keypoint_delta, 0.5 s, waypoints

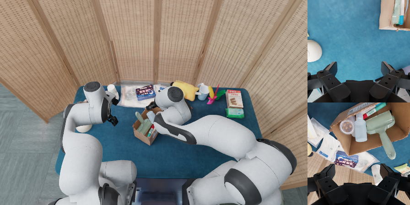R 17 923 563, -24 88 40, -84 2 -55, 85. L -257 950 461, 0 100 -1, 86 0 -50, 85. Camera 1226, 0 85 53, 100 -1 0

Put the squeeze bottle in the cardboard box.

R501498497497502495508504495 L500500500504499498496499503
